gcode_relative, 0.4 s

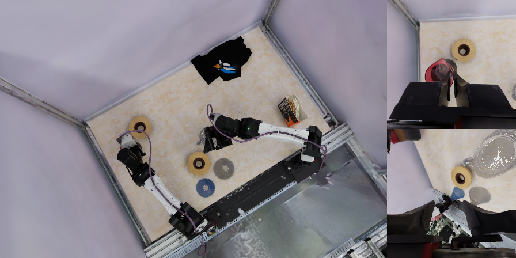R 282 90 192, 18 63 -76, -15 -75 -65, 80. L 485 396 159, 79 -6 -61, -6 -100 1, 7. Camera 188 241 1441, 17 -10 -98, -52 -85 0

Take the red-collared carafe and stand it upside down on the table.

T1 G91 G1 X22.0 Y-9.0 Z11.3 A3.8 B4.6 C-2.4 S86.5
T2 G91 G1 X-19.1 Y-37.7 Z13.4 A-8.3 B-6.0 C2.5 S0.0
